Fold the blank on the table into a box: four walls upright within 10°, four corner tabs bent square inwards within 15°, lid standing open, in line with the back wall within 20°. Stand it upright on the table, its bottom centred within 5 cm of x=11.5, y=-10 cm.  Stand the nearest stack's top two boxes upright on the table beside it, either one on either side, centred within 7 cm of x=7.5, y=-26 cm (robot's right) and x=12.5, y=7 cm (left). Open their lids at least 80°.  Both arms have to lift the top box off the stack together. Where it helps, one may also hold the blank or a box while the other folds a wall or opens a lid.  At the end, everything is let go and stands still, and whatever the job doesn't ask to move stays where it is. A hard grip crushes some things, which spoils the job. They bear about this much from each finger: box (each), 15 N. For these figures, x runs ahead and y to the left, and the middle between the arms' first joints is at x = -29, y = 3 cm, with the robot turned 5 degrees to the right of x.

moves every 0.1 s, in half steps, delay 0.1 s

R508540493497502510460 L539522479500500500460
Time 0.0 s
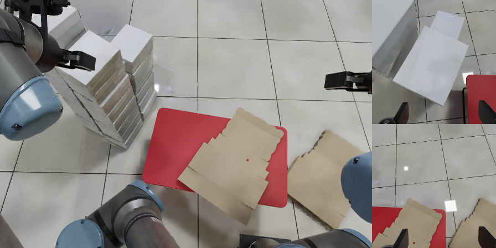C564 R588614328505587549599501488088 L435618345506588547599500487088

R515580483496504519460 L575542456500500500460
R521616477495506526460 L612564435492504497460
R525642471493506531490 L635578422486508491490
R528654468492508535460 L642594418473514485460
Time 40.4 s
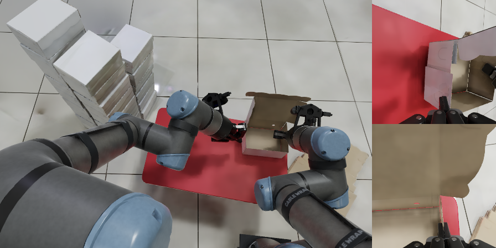C564 R590704337508589545599500483003 L548695329564577501577436501000

L495494493
L497498497
hold
hold
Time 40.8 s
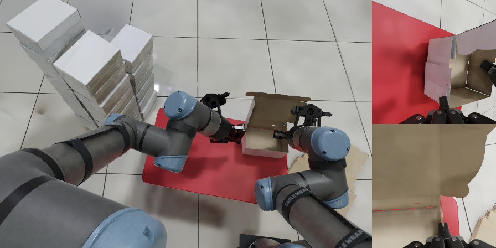C564 R590704337508589545599500483003 L547694328564577501577436501000

hold
hold
hold
hold
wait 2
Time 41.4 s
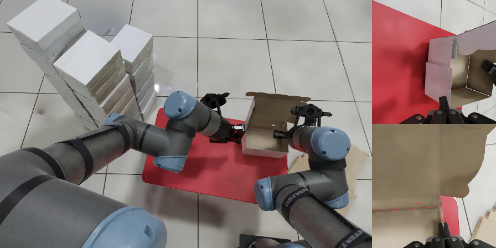C564 R590704337508589545599500483003 L547695328564577501577436501000

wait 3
L480456488509508513500
L461414476519516527500
R479500506 L442374467528522539500
R459500511500502500498 L427348460533526547500
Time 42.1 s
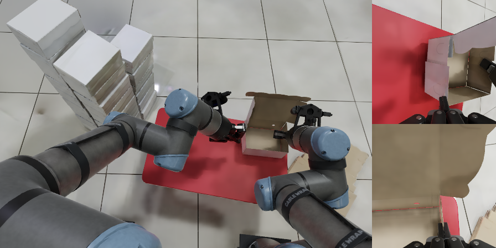C564 R589704337508589545599500483003 L545691328561579502580439497000

R429502521500504500498 L413336457536528550500
R403502527 L401332459538530554500
R382504533500508500498 L386338465540530553500
R367506538500508500498 L373344472541530555500
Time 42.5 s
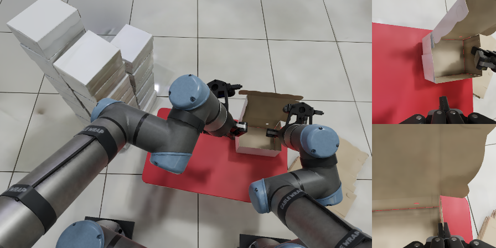C564 R581704340508589544598500482003 L535670323542590509589461478000

R361510541500508500498 L358356482541530555500
R361514539500508500498 L346364489541530555500
R374518536502506499498 L336374497541530555500
R387518530502506499498 L331382501539530556500
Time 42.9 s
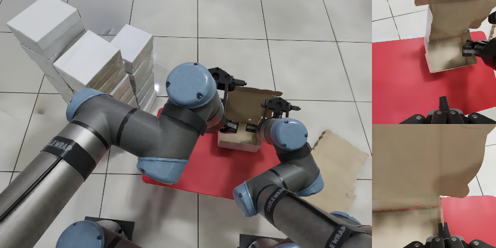C564 R564705344510589544598500478003 L518652321522595522592487462000

R419520523 L327386507539530556500
R447520514 L325388507539530556500
R471516509500502500524 L322392511538528554500
R485510506500502500524 L321396513536526550500
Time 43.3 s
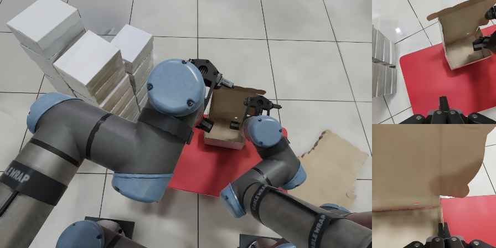C564 R555708347511589544597500477003 L497639322504593536586515451000

R493506503500500500524 L319408518527518537500
R494502502500500500524 L315418522516512526500
R491460482500500500516 L312436530508506516500
R487420462 L312450534503504507500
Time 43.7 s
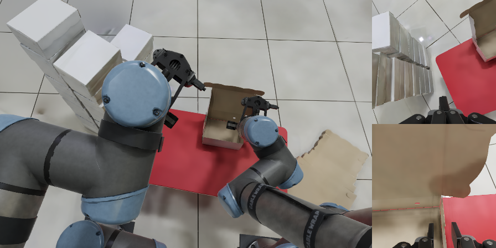C564 R555708347511589544597500477027 L475628325494589545578532447000

R490376463 L311464543
R493346471 L311478549
R490332480500500500474 L311486554
R488324490500500500474 L310492558
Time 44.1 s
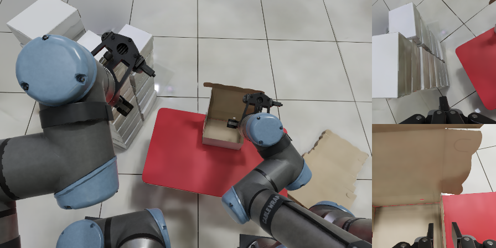C564 R553694343511589544597500477027 L453624330493589545578533446000

R481322495504482499474 L308496559
R476322499505462496490 L306496560
R461328509510438492484 L353498546
R446332516511418489500 L398500531
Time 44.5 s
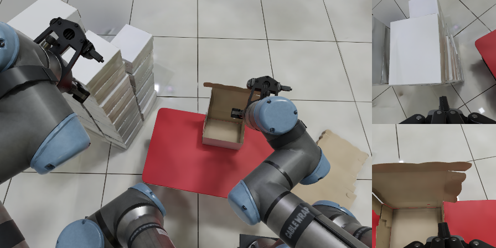C564 R550673343508589546599499486001 L431623338493589546577534446000

R426346531515404488500 L440500517
R411358543516396485500 L471500507
R395376555516392485500 L486500503
R381390565517390487500 L494500500
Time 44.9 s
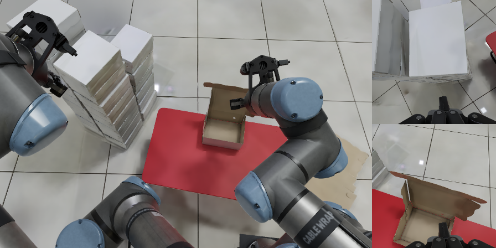C564 R541655347493586550597494525001 L424623340493589546577534447000

R372404573517390487500
R365412578517390487500
R361418579517390487500
R359422580518390486500
